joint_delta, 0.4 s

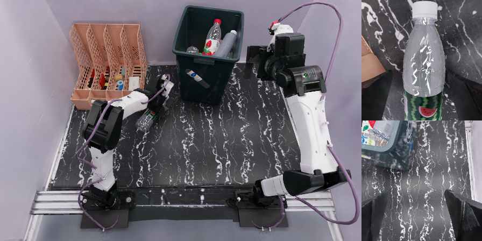R joints 9 81 106 -59 6 8, 354 -255 389, 84 2 -54, 1 -100 -3, 88. L joints -25 116 79 -20 -7 13, 437 140 44, 55 -10 -83, -50 -84 -23, 88. Camera -178 13 947, 51 0 -86, 0 -100 0

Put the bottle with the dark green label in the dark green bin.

R406368318422418423501 L504508487503513506460
